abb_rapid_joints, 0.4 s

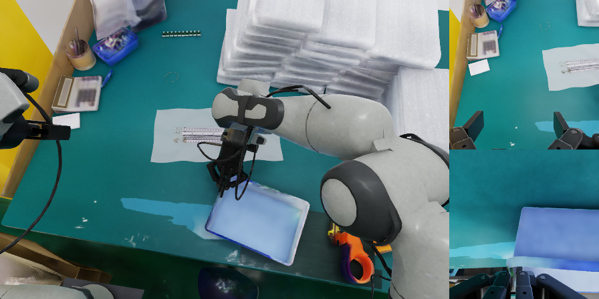R joints 15 47 19 -94 19 102 33, 376 36 52, -73 15 -67, -21 -98 0, 6. L joints 7 -63 4 -162 1 127 7, 348 398 394, 47 2 -88, 2 -100 -1, 88. Camera 78 -17 957, 44 6 -90, 14 -99 0
T_ROB_R: MoveAbsJ [14.8,46.7,18.5,-94.0,19.3,101.6,33.5], vmax, fine, tool0;
T_ROB_R: g_MoveTo 5.6;
T_ROB_L: MoveAbsJ [6.9,-63.1,4.0,-162.0,1.0,126.8,7.3], vmax, fine, tool0;
T_ROB_L: g_MoveTo 87.6;

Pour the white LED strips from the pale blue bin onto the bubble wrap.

T_ROB_R: MoveAbsJ [15.0,47.2,18.6,-93.7,19.4,102.0,33.4], vmax, fine, tool0;
T_ROB_R: g_MoveTo 4.4;
T_ROB_L: g_MoveTo 88.2;
